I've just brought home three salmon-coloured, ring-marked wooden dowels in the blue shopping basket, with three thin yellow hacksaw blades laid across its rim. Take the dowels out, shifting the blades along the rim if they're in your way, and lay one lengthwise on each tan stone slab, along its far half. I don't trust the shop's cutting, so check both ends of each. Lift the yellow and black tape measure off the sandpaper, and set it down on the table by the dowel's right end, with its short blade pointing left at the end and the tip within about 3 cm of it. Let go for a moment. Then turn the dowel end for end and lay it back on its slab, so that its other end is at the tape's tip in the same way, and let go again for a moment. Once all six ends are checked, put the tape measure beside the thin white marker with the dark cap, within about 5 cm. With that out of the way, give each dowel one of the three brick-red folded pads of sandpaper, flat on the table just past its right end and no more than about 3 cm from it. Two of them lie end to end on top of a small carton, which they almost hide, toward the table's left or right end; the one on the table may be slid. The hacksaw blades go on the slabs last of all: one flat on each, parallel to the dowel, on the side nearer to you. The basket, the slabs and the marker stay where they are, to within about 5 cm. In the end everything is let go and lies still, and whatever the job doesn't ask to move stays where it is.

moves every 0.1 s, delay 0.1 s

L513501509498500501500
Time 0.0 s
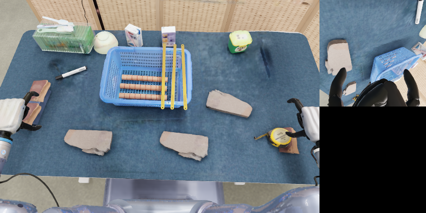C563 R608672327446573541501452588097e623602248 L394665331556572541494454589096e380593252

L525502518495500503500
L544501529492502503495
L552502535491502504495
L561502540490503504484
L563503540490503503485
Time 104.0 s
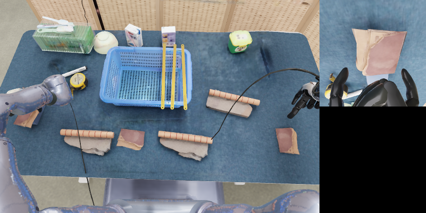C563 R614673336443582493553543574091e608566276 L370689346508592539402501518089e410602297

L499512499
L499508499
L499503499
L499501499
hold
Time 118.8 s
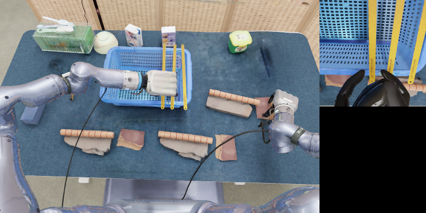C563 R605698350456587523548501588060e613608277 L501672350500600491600500498027e414599300

R498508501
R497508499
R499505498
R501503498
R505502498
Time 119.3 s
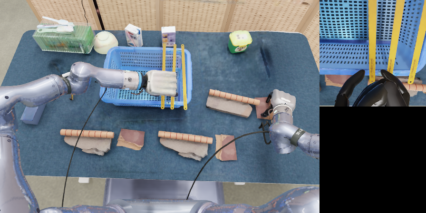C563 R605701351456587522545500589060e613609277 L501672350500600491600500498027e414599300

R509501497
R512501496
R511501496
R507501497
R504501497
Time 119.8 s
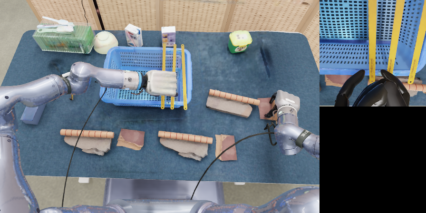C563 R608701350455587522545500589060e614608275 L501672350500600491600500498027e414599300

R502501498
R501502499
R500501499
hold
R499501498
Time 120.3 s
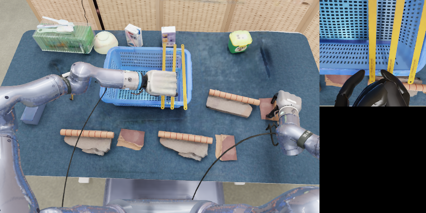C563 R609701350456587522545500589060e614608275 L501672351500600491600500498027e414599300

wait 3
R499497499 L500505500
R499492500 L500511501
R501485501 L500514500
R502479503 L500513500
R502480504 L500509500
R501483504 L500506500
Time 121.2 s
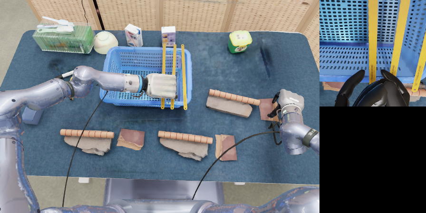C563 R609696348455587521545502589060e615604274 L501677351500600491600500498027e415603300

R500489503 L501502499
R500494503 L501501499
R501497503
R501497503
R501497503
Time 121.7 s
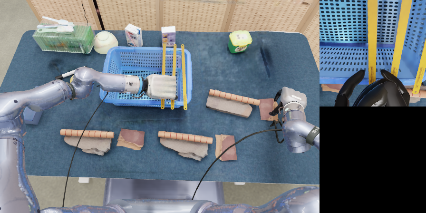C563 R609693349455587521545502589060e616601274 L501678351500600491600499498027e416604300

R500498502
hold
hold
hold
L500500500500500500492
L500501500500500500492
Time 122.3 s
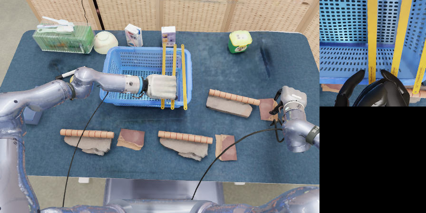C563 R609692349455587521545501589060e616601274 L501678351500600491600499498026e416604300

L499501500500500500478
L499500500500500500482
L500499500500500500494
L500499500500500500494
L500499500500500500494
L500500501
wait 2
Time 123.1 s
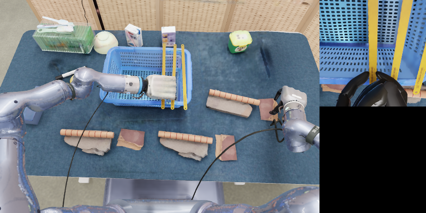C563 R609692349455587521545501589060e616601274 L501678351500600491600500498011e416604300

hold
hold
R490496498502494499500 L500490499
R480491496503487498500 L500481499
R473489494504482497500 L495481498501495502494
R471487493504481497500 L491486495501490504494
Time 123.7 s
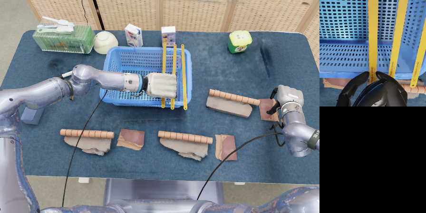C563 R604689349455587519534497594060e617600272 L501674350500600491600500499011e414600300

R464486491505477498495 L483493488500485508494
R460485491506474498495 L479497486499481510494
R459489490504473498491 L477498484500479510494
R459491490503473499494 L477498482499478510494
R458492491501473500491 L475500480498476510494
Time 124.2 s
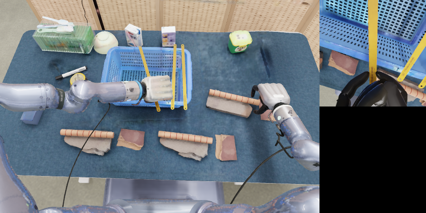C563 R584682346451587507492487599051e620596266 L493671343491599487595513529011e411585299

R458493492500472499493 L474500479498476511494
R456492493499471498490 L472501477498475510494
R454491493499470497493 L472502476498474509494
R456490494499471497490 L473505475498474507494
R459490495498473496494 L476506475498476506494
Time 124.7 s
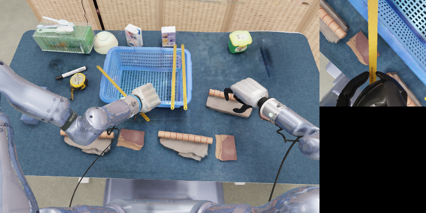C563 R560677343452586482447487584034e618591269 L480672332485596475568528567011e424576304

R460490496498472495500e474472541 L475508475498477504494
R458488497498471495500 L475509475498477503494
R454491496498467496500 L472520473498475502494
R450495495497464497500 L473529472499474500494
R453501493497465496500 L473535472499477499494
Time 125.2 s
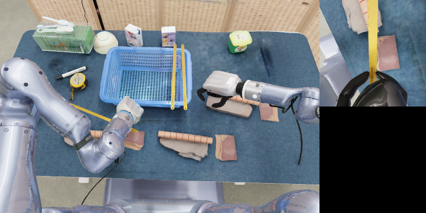C563 R539671342469584456413494550029e604581288 L467679320495594467531533589011e434586307

R456503492497468496500 L476534476499480499494
R467504493497476497500 L482527482499485499494
R475504493497481498500 L486520487500489500494
R488504495498490499500 L492510494500494500494
R495503496500496499500 L496504497
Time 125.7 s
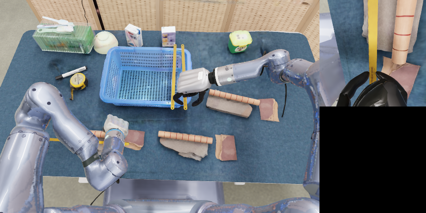C563 R522671340494582444400500510029e583586303 L458692311507594466506534594011e435603306

R501503498
R501502500
R502501500
R502501500
hold
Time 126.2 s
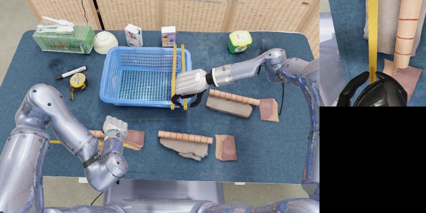C563 R521672340496582443400500508029e582586304 L457692311507594466505534594011e435604305

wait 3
L499505501
L500510502
L500514500
L501514499
L500510498
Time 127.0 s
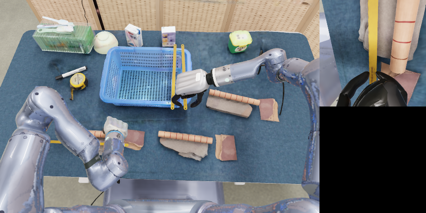C563 R521672340496582443400500508029e582586304 L457696312507594466505533594011e435606305

L501506498
L501503498
L501502498
hold
hold
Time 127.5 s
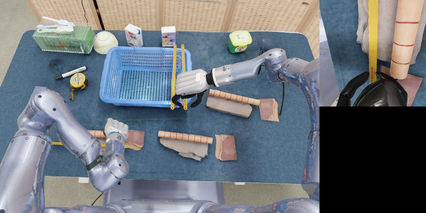C563 R521672340496582443400500508029e582586304 L457698311507594466505534594011e435607304

hold
L500500500500501500518
L500499500500500500518
L500499500500500500512
hold
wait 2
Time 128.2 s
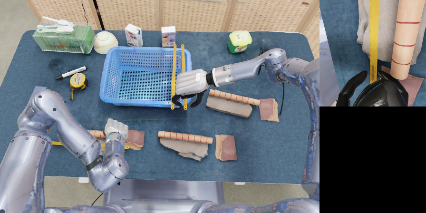C563 R521672340496582443400500508029e582587304 L457698311507594466505534594018e435607304

R500506500
R500512501
R499515500
R499514498
R499510498
R499507498
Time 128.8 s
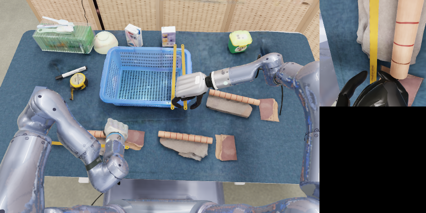C563 R521677340496583444400501508029e581591305 L457698311507594466505534594018e435607304

R498503499
R499501499
hold
hold
hold
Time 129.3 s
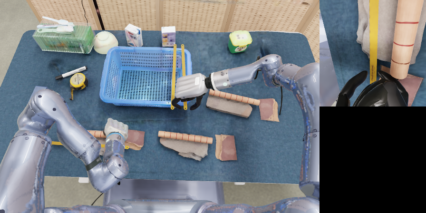C563 R521678340496583444400501508029e581592305 L457698311507594466505534594018e435607304

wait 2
R499500500500500500491
R499500500500500500491
R500500500500500500478
R500500500500500500482
R500500500500500500493
R500500500500500500493
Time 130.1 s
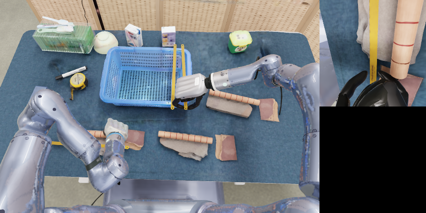C563 R521678340496582444400501508011e581591304 L457698311507594466505534594018e435607305

R500500500500500500493
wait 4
R500490500 L500488500
R500480500 L500477500
R506478503500508502493 L502472504502499499500
R512481503499515504493 L503472506502499498500
R522487504498525507493 L496477515504498497500
R526490507498532508493 L487482524505496496500
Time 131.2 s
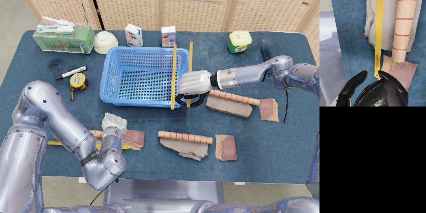C563 R524671339485581444402496521011e589585300 L457687313508594468505531595018e432600305

R529497508498536507493 L473492529506496495500
R527499509499536507493 L463498531506496494500
R522503508497532505493 L459500525505497495500
R518505509496527504493 L462497521506498495500
R512506509496521503493 L468495515506499495500
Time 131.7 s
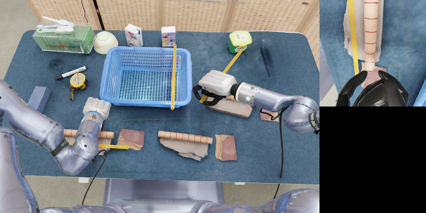C563 R535670343451579463428487568011e610586284 L444683327519596479503521598018e414590301

R510508507495518503493 L471494511505499496500
R506507508494517502493e497501505 L474493509505500496500
R505508510494517501493e487488518 L474492508505500496500
R503506511495518499493 L473491506505500497500
R502506511496520497493 L474490506506500497500
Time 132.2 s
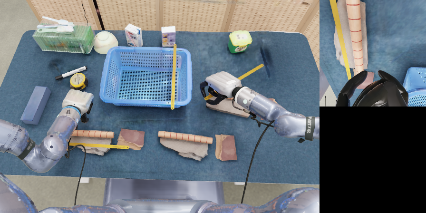C563 R540675348441577475452492588011e610591283 L431679334527596489505510599018e399583290

R498508511496522495493 L473489505506500496500
R496510511495524494493 L472488504506500496500
R493518512493528495493 L467485505508501496500
R492524515493531496493 L464483506509502495500
R491527515493530497493 L462484504508501496500
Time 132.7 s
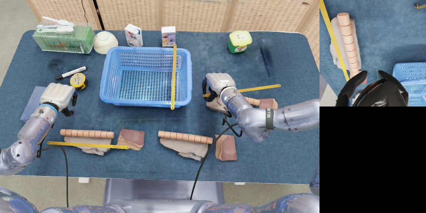C563 R540681355441581494494503600011e592591299 L419671338537593501507496600018e389577277

R490527514493528498493 L464485504508501496500
R492523512494523499493 L471487504507502496500
R492518508494518500493 L473490502506501498500
R496509505497510500493 L485495501
R497503501499503501493 L493499500
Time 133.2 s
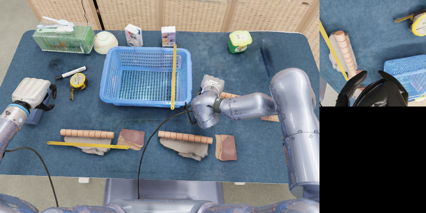C563 R537693361444582509534513593011e570601307 L406664340544589512509483598018e384573264

hold
hold
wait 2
R500504501
R500509501500499500493
R500513500
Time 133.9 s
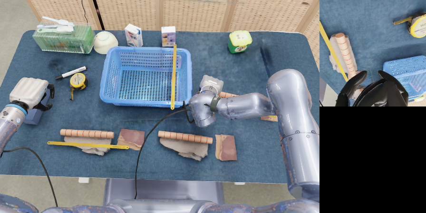C563 R537694361444582509535514593011e569603307 L405664340544589512509482598018e384573263

R499514499500498500493
R499511499
R500508498
R500504499
hold
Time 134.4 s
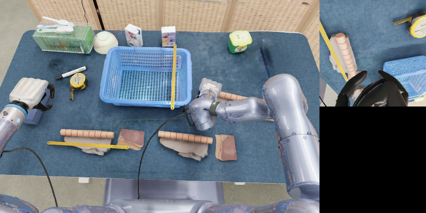C563 R537699361443582508534514593011e568606307 L405664340544589512509482598018e384573263

hold
hold
R500500500500500499517
R500499500500500499517
R500499500500500500511
R500499500500500500505
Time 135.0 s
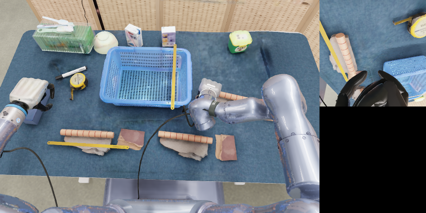C563 R536699361444582508534514593016e568606307 L405664340544589512509482598018e384573263

hold
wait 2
R501484500500498500500
R501469500499497500500
R507456502497483497500
R510453499495468495500
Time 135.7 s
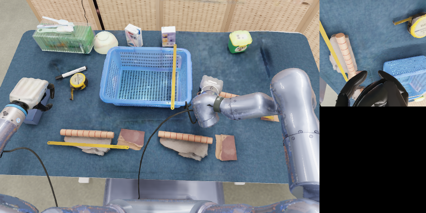C563 R537691360445583502527515595017e572599306 L405664340544589512509482598018e384573263

R504455500496462494500
R494461498497460493500
R482470495500459494500
R477476495502459495500
R473487492505458495505
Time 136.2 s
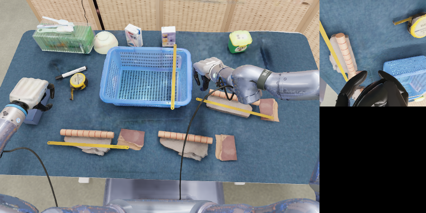C563 R534672359469589466462521590017e586576300 L405664340544589512509482598018e384573263

R469493492508458497505
R469501488510458499500
R469504486512459502500
R471507484511463504500
R472508484510467506500
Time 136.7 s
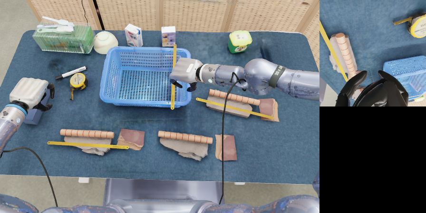C563 R519670355498596472410511543019e593583298 L405664340544589512509482598018e384573263

R477507487508474506500
R481506488506479506500
R490503493503489503500
R496502495499496501500
hold
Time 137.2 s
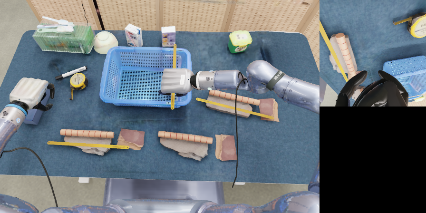C563 R510672351499599483400501510019e596598297 L405664340544589512509482598018e384573263

hold
R499501498
R499501499
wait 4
R500506500
R500512500
R501514499
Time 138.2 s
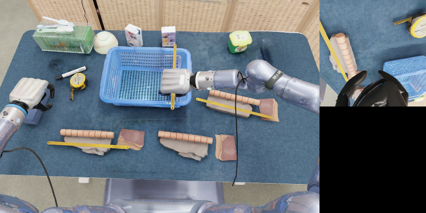C563 R510673351499599483400501509019e595599297 L405664340544589512509482598018e384573263

R501513499
R500510500
R500507500
R501503501
R501500501
